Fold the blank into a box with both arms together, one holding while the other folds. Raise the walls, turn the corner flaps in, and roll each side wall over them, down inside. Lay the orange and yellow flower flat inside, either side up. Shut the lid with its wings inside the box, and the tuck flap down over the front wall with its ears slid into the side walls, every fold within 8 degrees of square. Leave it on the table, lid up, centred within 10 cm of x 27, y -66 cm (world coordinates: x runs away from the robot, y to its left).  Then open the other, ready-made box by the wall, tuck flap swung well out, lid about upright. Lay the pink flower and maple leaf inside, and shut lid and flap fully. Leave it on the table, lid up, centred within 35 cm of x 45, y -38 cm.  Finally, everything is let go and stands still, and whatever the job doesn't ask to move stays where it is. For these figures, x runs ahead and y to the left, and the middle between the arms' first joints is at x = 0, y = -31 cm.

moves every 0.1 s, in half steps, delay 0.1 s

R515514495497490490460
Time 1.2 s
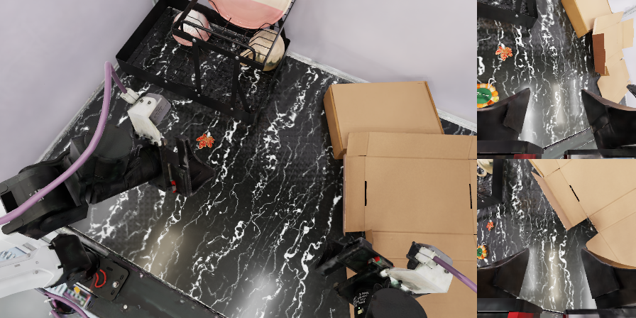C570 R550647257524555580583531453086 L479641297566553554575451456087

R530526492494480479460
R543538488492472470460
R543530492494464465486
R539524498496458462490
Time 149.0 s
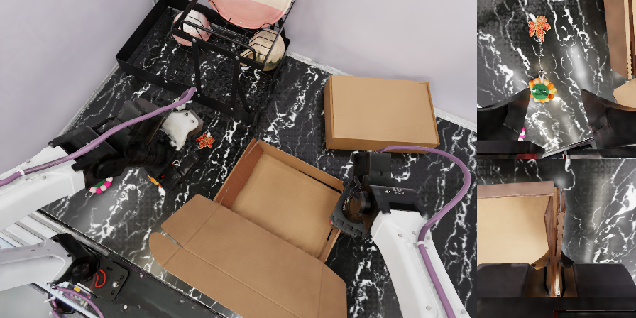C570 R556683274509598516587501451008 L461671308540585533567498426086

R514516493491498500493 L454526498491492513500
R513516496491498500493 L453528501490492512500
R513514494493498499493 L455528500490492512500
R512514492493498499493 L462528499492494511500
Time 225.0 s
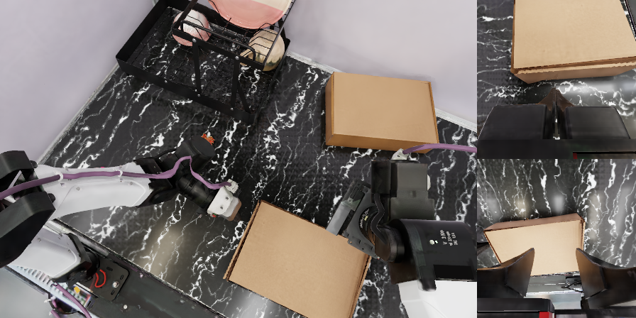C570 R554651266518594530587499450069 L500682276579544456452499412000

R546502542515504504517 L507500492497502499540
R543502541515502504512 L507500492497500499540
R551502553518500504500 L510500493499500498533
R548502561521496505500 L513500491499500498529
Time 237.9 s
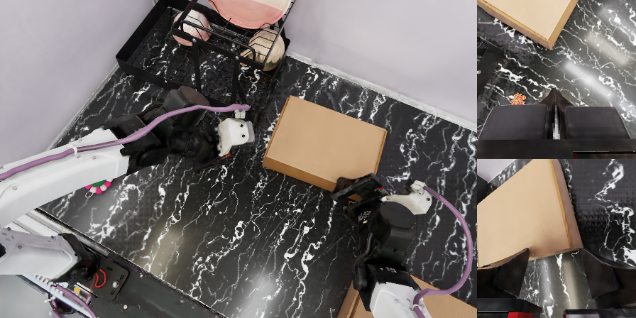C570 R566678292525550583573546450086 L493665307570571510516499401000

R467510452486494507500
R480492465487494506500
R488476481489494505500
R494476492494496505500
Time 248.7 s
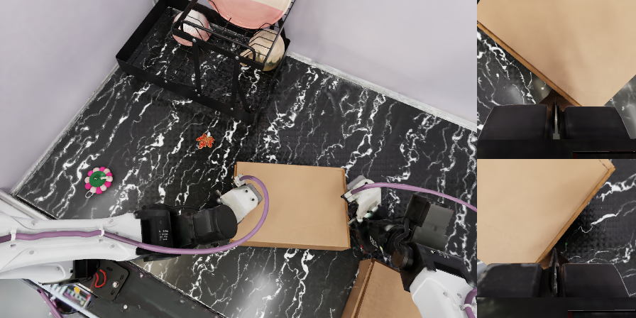C570 R562683276464577553580496560000 L493684278550577541561503421000

R448492477500480518500 L481484498505480488500
R451494478500482518500 L485484505505480488500
R453496477499482516500 L486482507508480489500
R454496479499484516500 L487482511508482489500
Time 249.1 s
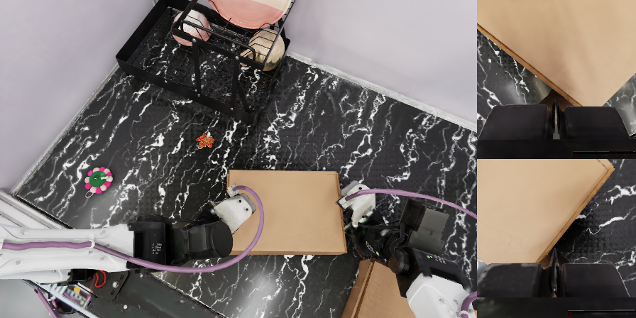C570 R559683273462576552578496563000 L490684272548577541564502423000

R454494480499484516500 L488482513508482489500
R456494479499484516500 L489482514507482487500
R456494479497484517500 L490482516509482487500
R461496484497486517500 L494482519510484488500
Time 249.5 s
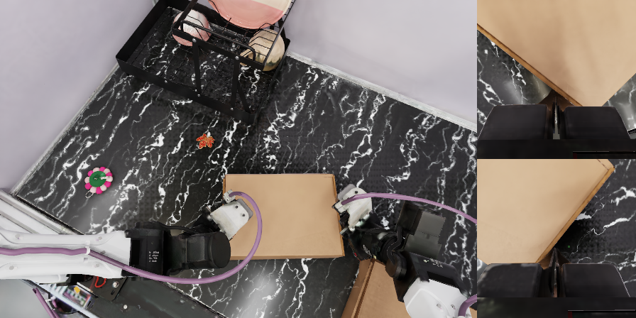C570 R557682272461576552576495565000 L488684269547578542565502424000

R463496485497486517500 L496480527510484488500
R466498486497488517500 L498480532510484488500
R468498485497488517500 L499480534510484488500
R469498487497490517500 L499480534510486488500
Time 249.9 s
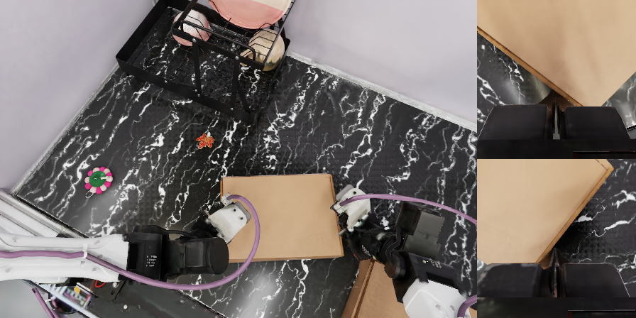C570 R556682272460576552575495566000 L488684268547578542566501424000

R469498487497490517500 L499480534510486488500
R469498487497490517500 L499480534510486488500
R469498487496490515500 L501480533510486488500
R469498487496490515500 L501480533510486488500
R492492488496484515500 L490474525511482490540
R514486493496480515500 L479468515513476489540
R521474496497478517500 L474464520519482488540
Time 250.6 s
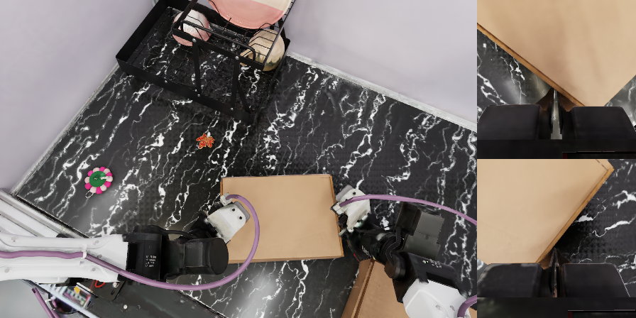C570 R557682272460576551574495567000 L487684268546578543566502425021

R520470499496480518500 L479460529524490486540
R514472493496486513500 L469468558536500491537
R511468490494492510500 L461478575546510497524
R504468487493496508500 L461482584555518502500
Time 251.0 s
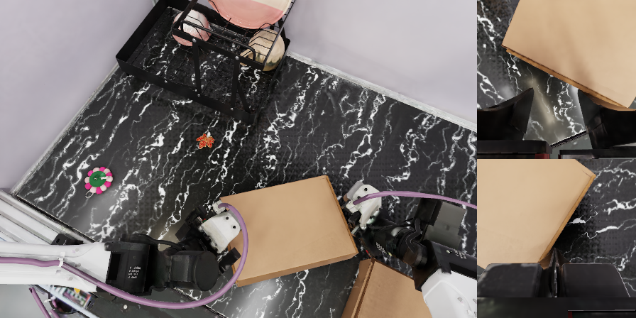C570 R559677273452573548568497573000 L487678265554572543563499422076

R509462491494500505500 L462482590560522504500
R512454496 L462482590563524505500
R514446502 L461482589564526506500
R509448509499506498500 L461486584563528509500
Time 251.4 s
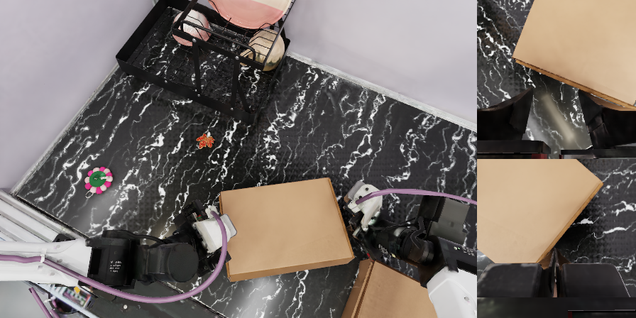C570 R557673271448573544567504574000 L486675271565561546550512414077

R503454514497512495500 L461492578559528511500
R493472521490524489500 L457506571556530514500
R487484529483534484500 L456518564554530518500
R489492537479544479500 L457522562552530519500
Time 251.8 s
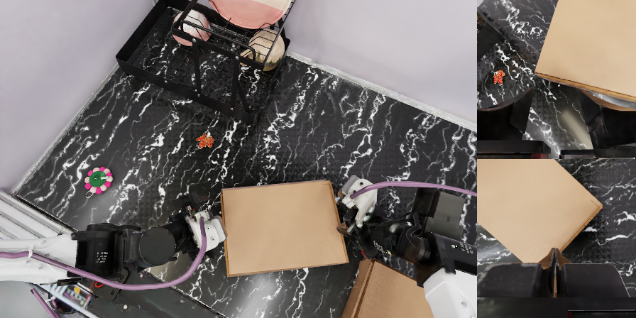C570 R548668271446574540567509573000 L485671279576545547535533412077

R496494547479550475500 L460522558552532519500
R504494554482556473500 L462522553551532517500
R506496557481558471500 L462522550550534515500
R505504560479558472500 L464522545549534513500
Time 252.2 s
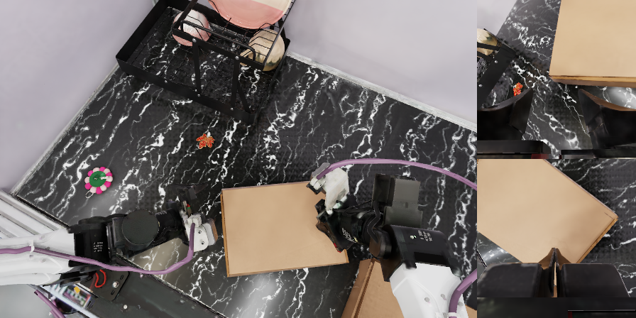C570 R539667273455581538576512564000 L484671285582538543522549416077

R504512558478558473500 L466522544547534514500
R504516554475560472500 L468526538547536514500
R505516547473560473500 L468528534546536515500
R504512547475558472500 L467530532546536515500
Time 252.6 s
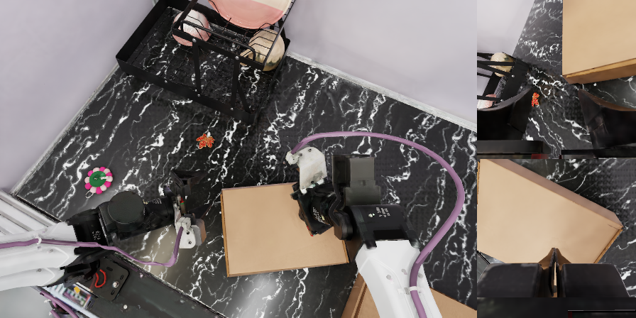C570 R531667279468588535586512549000 L482670292589530536508565425077

R503512546475558472500 L469528527545538513500
R504514543474558470500 L470528524544538512500
R502516539474556470500 L469530522542538513500
R504516538473556469500 L469528518542540513500
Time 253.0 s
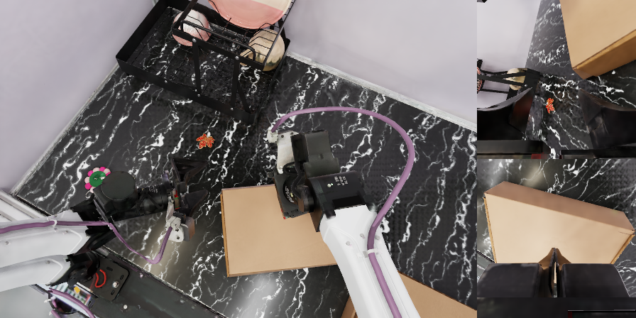C570 R522668284480594529594511531000 L481670298593525525495579439077

R505518533474554470500 L471526514541538511500
R522516527479544472500 L478520509531530509500
R541528515481534476500 L497518504521518507500
R555536508484524477500 L507520501512508505500
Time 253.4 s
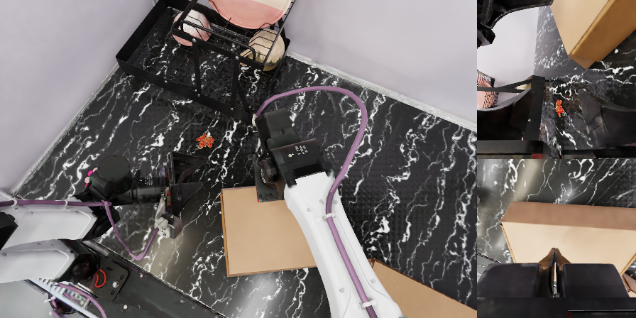C570 R514669288489597520599509514000 L479672301596523513485588455077

R558540513487518478500 L509528504504500507500
R556534519492514479500 L499530507500494509500
R555530524495512480500 L496526513500490509500
R555526524496510482500 L491526518500488509500
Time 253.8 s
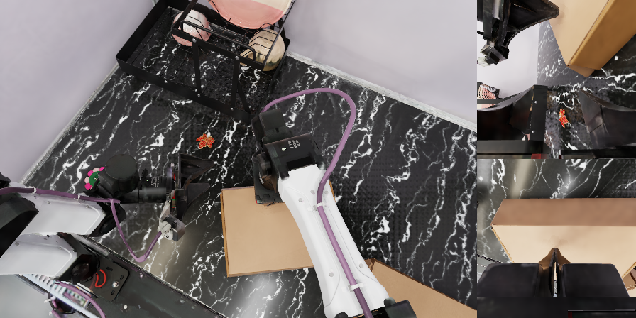C570 R514673286492599511599507509000 L484671299598521507483590461077

R554526527496510484500 L492532520498486510500
R554530527496510482500 L490538521496486511500
R555534524494510483500 L492536520495484512500
R553530525496510484500 L488532521495484512500
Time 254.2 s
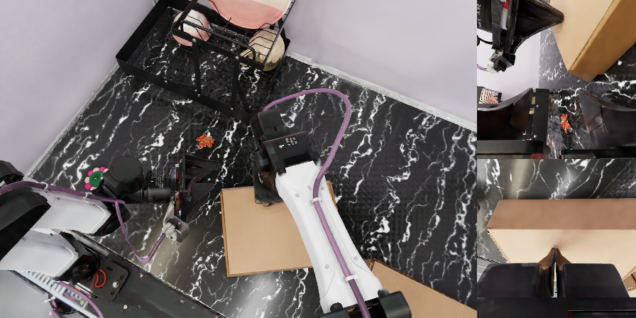C570 R514675286493599509599507509000 L486672299598521506483591462077

R555524524498510483500 L484530521495484512500
R555524524499510485500 L478532522492482511500
R555524524499510485500 L475536521493482513500
R555524524499510485500 L474536520491484513500
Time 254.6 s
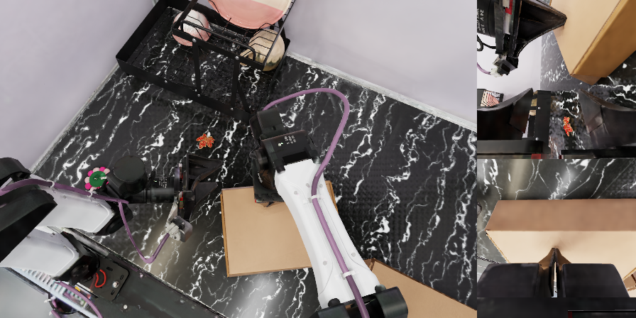C570 R514675286493599508599506509000 L487672299598520506484592464077

R553524525499508485500 L473534518491484513500
R547522523499508485500 L476534514490486512500
R546522521502506486500 L479528508492490511500
R542522517502506486500 L482522504493494508500
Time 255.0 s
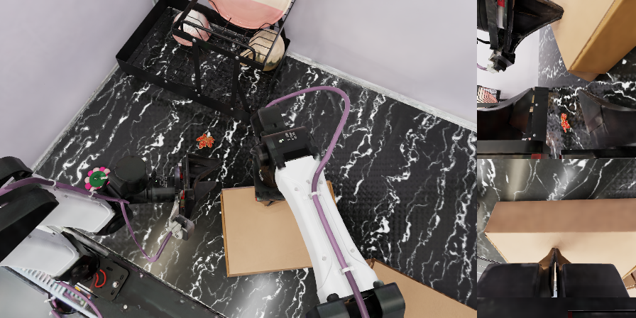C570 R515675287493600506600506506000 L486674301597523511483591461077

R537522515504504485500 L487518497494496505500
R536522513502502486500 L493510495
R536522513502502486500 L496502493
R536522513502502486500 L500498496
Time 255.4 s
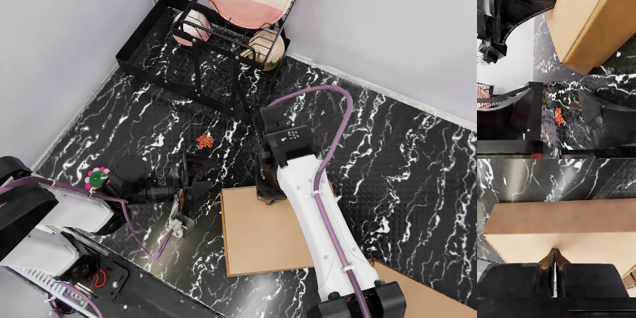C570 R515675287494600506600506506000 L484677302596526513481589458077

R534522514504502485500 L503496496
R534522514504502485500 L503494496
R536522513502502486500 L503494496
R536522513502502486500 L501494497
R534522514504502485500 L502496499
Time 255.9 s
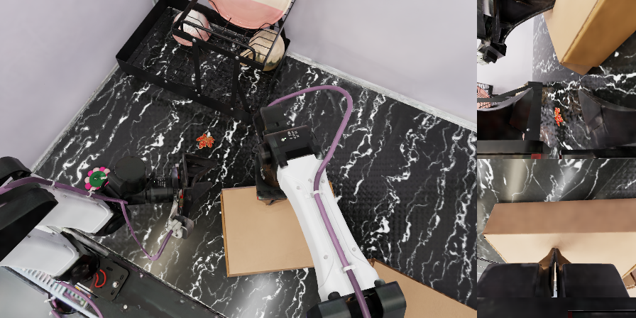C570 R515675287494600506600506506000 L484677301596526513481589458077

R534522514504502485500
R536522513502502486500 L504498498
R536522513502502486500
R534522514502502486500
R534522514504502485500
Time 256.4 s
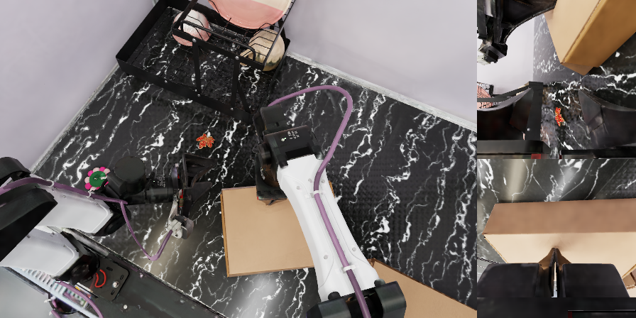C570 R515675287494600506600506506000 L484676302596526513481589458077

R536522513504502485500
R530524503497502486500
R528526493493502486500
R523526484488502486500
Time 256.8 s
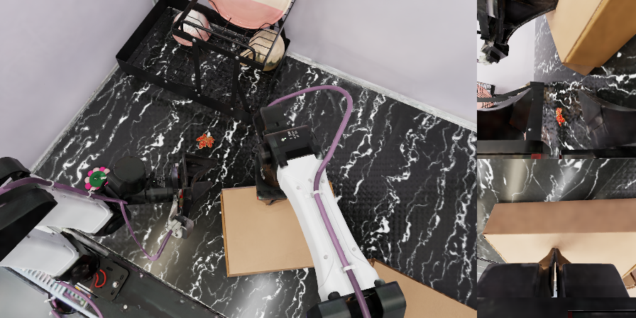C570 R515675287494600506600506506000 L484676302596525513482589459077

R521528479486502485500
R521528474483502484500
R519528475484502486500
R517530471482500487500
R517530467479500486500
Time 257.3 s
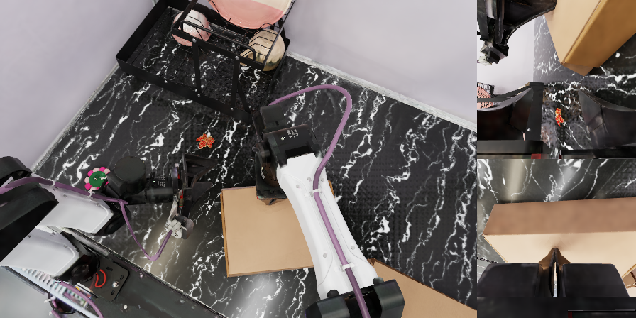C570 R516675287494600505600506505000 L484676301596526512482589459077

R513532460478500487500
R514532457477500485500
R515532459478500487500
R515532459478500487500
